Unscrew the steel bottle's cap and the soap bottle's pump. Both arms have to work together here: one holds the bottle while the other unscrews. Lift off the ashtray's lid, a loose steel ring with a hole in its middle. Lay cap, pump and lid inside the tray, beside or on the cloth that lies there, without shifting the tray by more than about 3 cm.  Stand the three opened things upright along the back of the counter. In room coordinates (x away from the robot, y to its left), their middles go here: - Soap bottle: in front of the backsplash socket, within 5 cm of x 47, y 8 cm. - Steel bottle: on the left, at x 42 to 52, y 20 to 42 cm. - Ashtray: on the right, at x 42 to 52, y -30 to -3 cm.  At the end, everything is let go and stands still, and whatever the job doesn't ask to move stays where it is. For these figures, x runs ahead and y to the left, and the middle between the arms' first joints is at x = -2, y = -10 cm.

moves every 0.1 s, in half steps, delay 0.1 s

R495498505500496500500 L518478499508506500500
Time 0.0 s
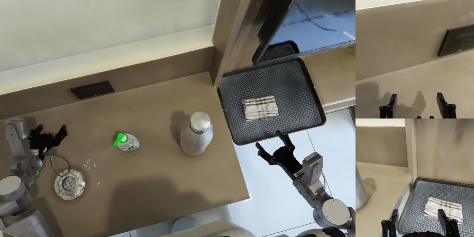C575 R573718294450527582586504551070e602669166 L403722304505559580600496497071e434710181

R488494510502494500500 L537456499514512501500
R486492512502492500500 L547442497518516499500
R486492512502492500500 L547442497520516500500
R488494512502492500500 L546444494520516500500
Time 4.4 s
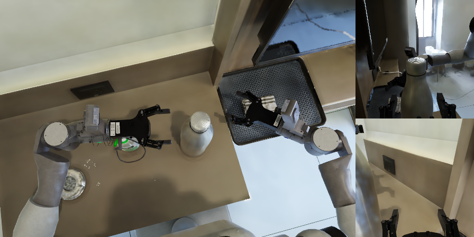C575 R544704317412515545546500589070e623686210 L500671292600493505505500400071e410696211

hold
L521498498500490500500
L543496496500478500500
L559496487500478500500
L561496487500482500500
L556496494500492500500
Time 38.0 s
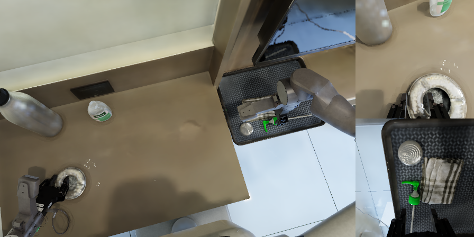C575 R585734316510599500478502597043e630639262 L409736264515568572598500479036e416666140

R440484493499480514500 L498502498498498500466
R438484493497478516500 L498502498498500500466
R438486494499478514500 L500480500
R438486494499478514500 L502458500
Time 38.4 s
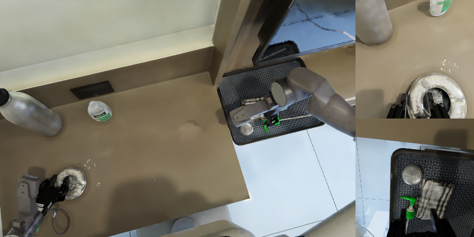C575 R573731315500600500463500593043e629638263 L409735264515569571598500479036e416666140

R439486491499478514500 L525454517506504499490
R441488491499480514500 L545464529510506500490
R439488491501478516500 L558478535513508498490
R438488493501478516500 L564486538513510496490
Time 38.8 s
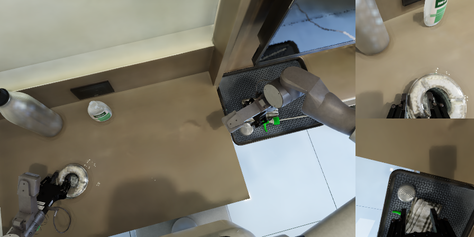C575 R560729313489599499449495586043e628638265 L416729268518565574597500476036e416667140

R439488491503478519500 L566490539511510496490
R438488493502478521500 L568490539513510496490e494530519
R443490491504478523500 L568488539513510496490e496534522
R446490496505478525500 L566488539513510496490
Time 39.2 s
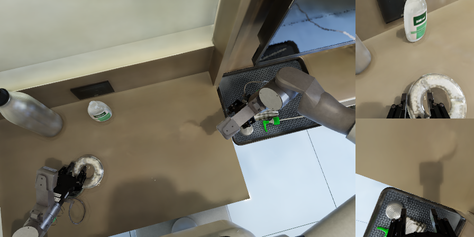C575 R547726311474597498437485577043e627638266 L428728275524559577595500470036e414671144

R452492495505480525500 L566488541513512496490
R456492498505484525500 L566488541511512496490
R461494501507484526500 L564490540509512496490
R465496504509486526500 L563490542509512498490
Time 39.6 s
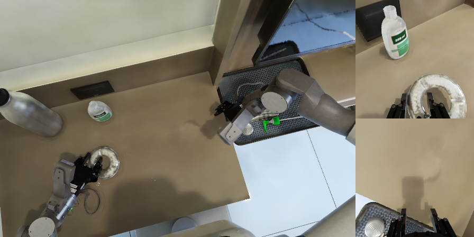C575 R536724310454589498432466565043e628640265 L443727283533552579592500462036e411678151

R473496503509488528500 L561490544507514497490
R475496503509488528500 L561490542505516497490
R480500507511492527500 L559490544504516499490
R485502505511492527500 L559490546504518501490e497544558
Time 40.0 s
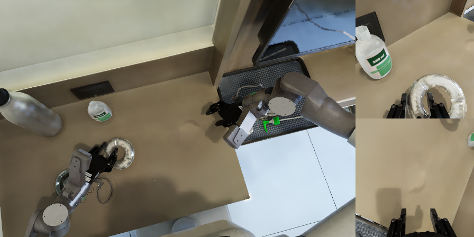C575 R530723311438578500435448556043e629642263 L453726290540550577589500454035e408684160

R489504504511492527500 L558488548502520500490
R490504508513494527500 L556488549502520498490
R491504506513496527500 L556488549502520500490
R493506505513498527500 L556490549500522502490
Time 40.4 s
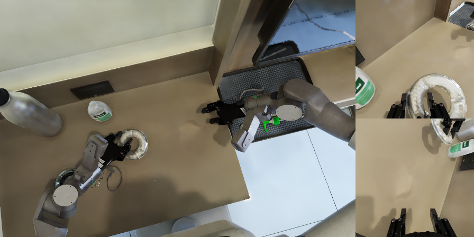C575 R526722313421561505447428545043e630644262 L466726300552551569580500440035e407692177

R493506505514498525500 L556486551497524504490
R493506505516498525500 L551486552497524506490
R491504506518498526500e498524502 L551484554497526506490
R489508504516498523500e495526505 L551486554497526506490
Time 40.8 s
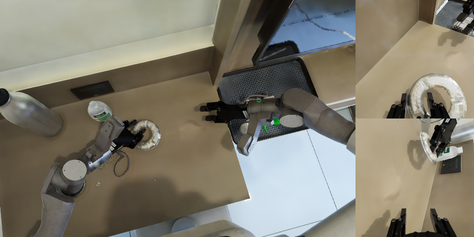C575 R524721314411545510460415535043e630647262 L476725307561555557569499428035e407695193

R489506504518500524505 L550488556497526507490
R489506504518500524505 L551488554496528509490
R489506504520502524500 L551486554496528509490
R489506506520502522500 L549486554496528509490
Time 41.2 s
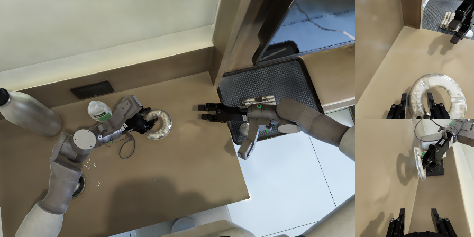C575 R522720316405526516478405521047e628651264 L486724317567561542553500415035e409694213

R494508501510500512500 L530490536499516506490
R493508503508502510500 L524490533499512504490
R493502505514502513500 L529496528497516506490
R492506500512502512500 L533490531499516506490
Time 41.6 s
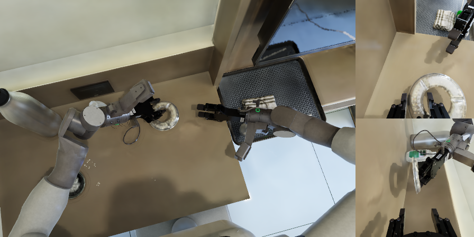C575 R520720317403512519490401511047e625655266 L493724324569565531541499409035e413690228

R495506503507502507500 L520490522501510504490
R496504501507502505500 L517492519502510502490
R495500503509502506500 L515496517500510502490
R496502501507502505500 L515494515500508502490
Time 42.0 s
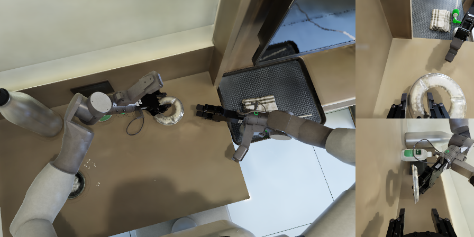C575 R519721317402506521495400505047e624658268 L496723328570567526535500406035e416687236

R495502503505502505500 L512494512500506502490
R497502504503500505500 L512494510500506502490
R497502504505500505500 L512494510
R497502504505502505500 L512494510502506502490
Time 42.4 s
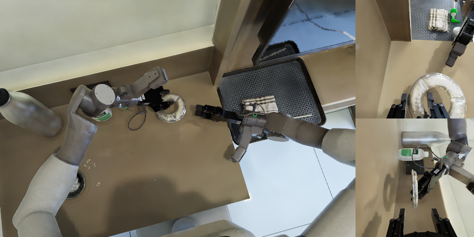C575 R519721317402502522499400502047e623659269 L498723330570568523532500405035e418685240

R496502501506502503500 L510496510500506502490
L507494507
L504494503
L502496500
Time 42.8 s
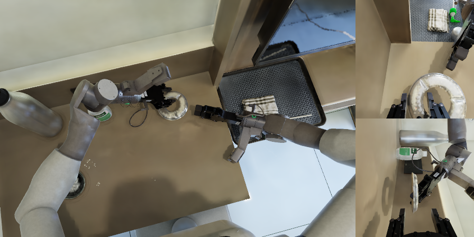C575 R518721317403500522500400500047e621661269 L499723331569569522530500405035e419684242

L502496500
L502496500
L502496500
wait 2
R478502506500500500492
R455506510500500500492
R449504511500498502490
R456502508498498502494
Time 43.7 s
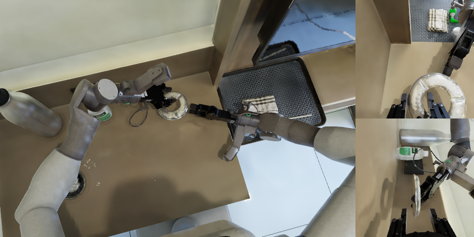C575 R512721319402500522500400500038e619662272 L499723331570569522530500405035e419684242

R464502509
R466500506
R483500505500500500465
R494500501500500500465
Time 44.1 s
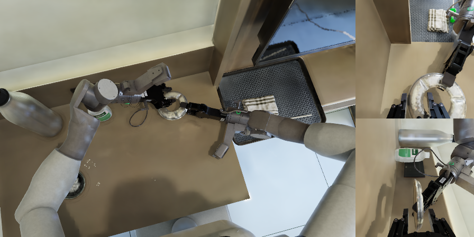C575 R506722320402500522500400500022e615664274 L499723331570569522530500405035e419684242

R502500502500502500478
R502502500500502498489
R502502500500500498489
R502502500500500500489
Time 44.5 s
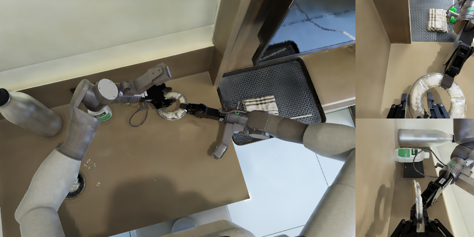C575 R505721320402500522500400500012e615664274 L499723331569569522530500405035e419684242

L500500500500500498514
L500500500500500498514
L500500500500500500512
hold
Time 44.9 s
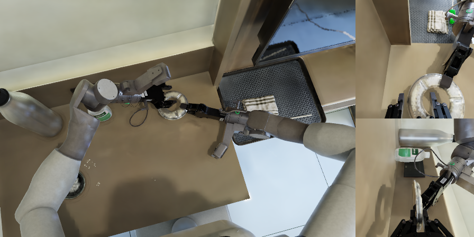C575 R506722320403500522500400500012e615664274 L500722331570568522530500404048e419684242

hold
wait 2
L498474498
L496446497500498500500
R525498499498496498490 L479452482505486493500
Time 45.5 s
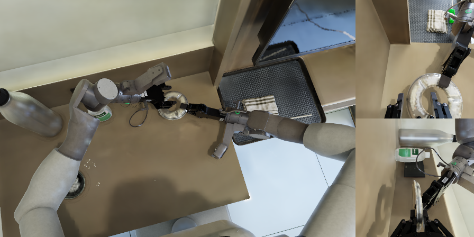C575 R506722320403500522500400500011e616663274 L499718330569569522530499405048e417685239

R551498497499492494490 L460476464507474487500
R571496503500492492490 L449504448505468485500
R573494503500494492490e534482472 L451506446507468483500
R573496503501494492490e532484469 L450508444507468485500
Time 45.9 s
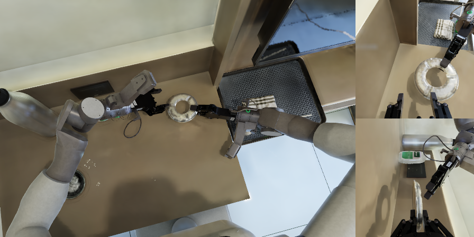C575 R517722319401505515495400502011e620660271 L490715323569560541550501413048e411691223

R575496504501492492490 L448508443507466485500e483532375
R575498502500492492490 L450508444509466485495
R575494504500492492490 L450510444508468487495
R575496502501492492490 L452510442508470489500
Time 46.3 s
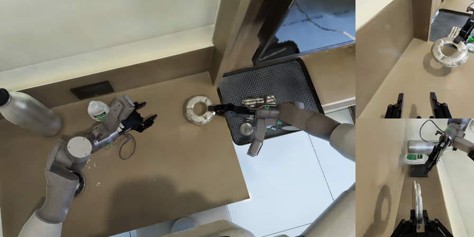C575 R532721317401510508490401502011e625657266 L480715313562550560569501428044e409696198

R574496506501494492490 L450510444508470489500
R574498508500494492490 L450510442506474491500
R573498510501494492490 L450512442505476493500
R572502516502498490490e511500484 L450512444505478497500
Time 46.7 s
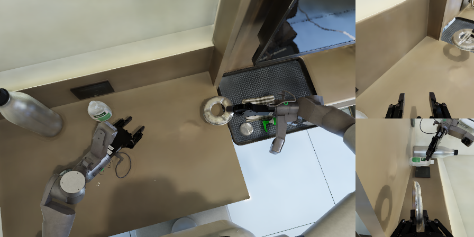C575 R547721318401515503485401501011e627655264 L469716303552541575582501443043e410694176

R571504522500500488490e511502484 L450514442503480496500
R570506529500506488490 L450512444500484498500
R566510537500508488490 L450516444498486500500e519460422
R559512542500510488490 L451514444498488500500e520456428
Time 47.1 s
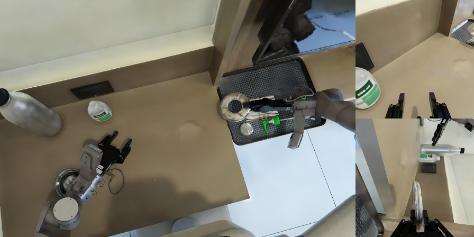C575 R561723322403524504476403502011e629654262 L459718292543540581588501453043e412686159

R554512551500514488490 L451514444496490499500
R547516554498516487490 L451514444494494501500
R544518559499518486490 L451514444493496503500
R537516562501518486490 L450514444491498504500
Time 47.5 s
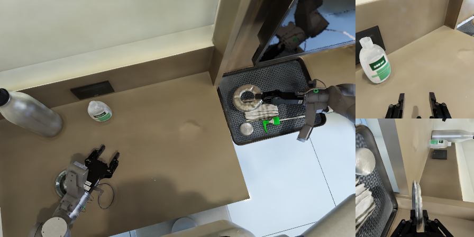C575 R571727332407533515467406506011e628655263 L450720281539542582590500457043e415677147

R535514562500520488490 L450514444489500506500
R535518562498520489490 L450514444489502506500
R536524560496518489490 L451514444489504506500
R528534548498516489490 L448514443487504506500
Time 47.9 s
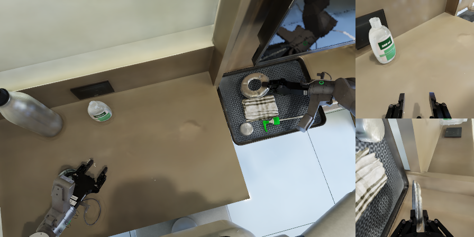C575 R579732346414542528460409513011e625657266 L440723269539550577589500454043e417666139

R520538536500512492490e481526513 L447514445487502506500
R511526516499506496490 L465510467493500505500
R504522509 L471508472495502505500e521496486
R505522507498502498490 L471508468493504505500e523500486
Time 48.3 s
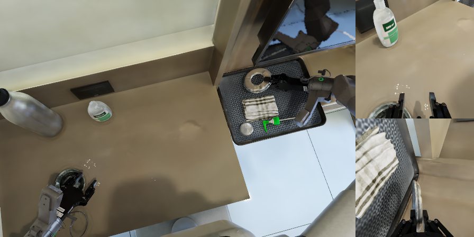C575 R581736350416544532458410515011e623660268 L434725262540555573588500452043e419662136

R503524507 L465508471493500505500
R502516502 L475506479
R500516500 L481506482496500501500
R500514500 L483506483e518510493
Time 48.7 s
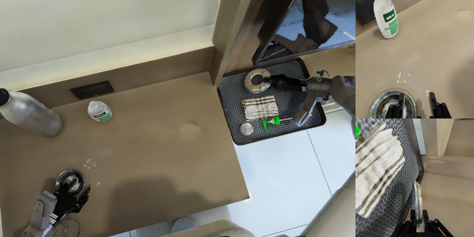C575 R582740351417545532458411516011e620663270 L429726257539559570587500451043e423661134

R500514500 L483504485498500502500e522514494
R500512500 L483502491498500502500
R500510500 L485502491
R500510500 L488504490497500504500
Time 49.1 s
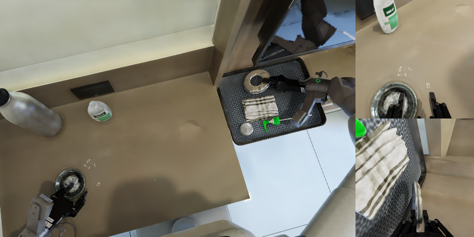C575 R582742351417545532458411516011e619664271 L427726255539561569587500451043e425662133

R500510500 L488504490e517512495
R500510500 L490502490e519516497
R500506500 L491498496
L494500499
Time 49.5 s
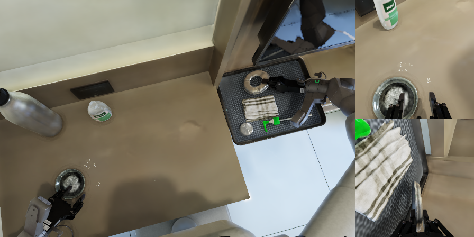C575 R582744351417545532458411516011e618665271 L426727253539561569587500451043e427663132

hold
hold
R500500500500502500526 L504514511498500500500
R500500500500502500526 L508530522
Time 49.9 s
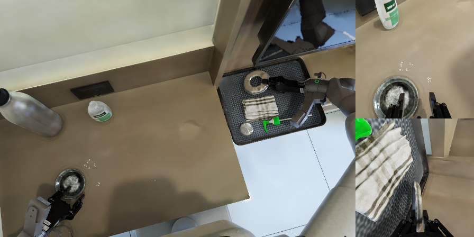C575 R582744351417546532458411516024e618665271 L426729254539562569587500451043e426664133

R500498500500500500520 L511532518
L508528512
R513500496 L503522507
R524502490 L499520504
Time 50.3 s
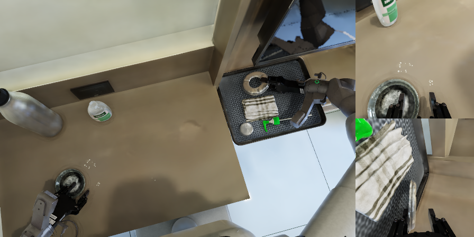C575 R583743350417545532458411516035e618666271 L427734257539562568587500451043e423667135

R533504488 L500520502
R533504486 L500522500
R533496488 L500512500500500500460
R533490488 L498504500500500500460
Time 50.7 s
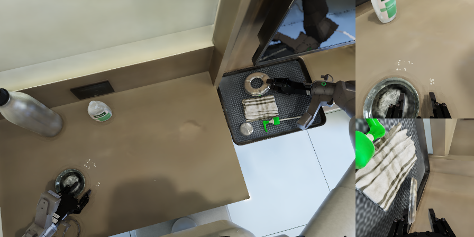C575 R588743348417545532458411516035e619665270 L427737256539562568587500451030e423668136

R537468487500502500514 L498500502500500500471
R541446487500502500514 L498500502500500500490
R528458493500500500509 L498500500500500500495
R525456495500500500515 L500500500500500500495
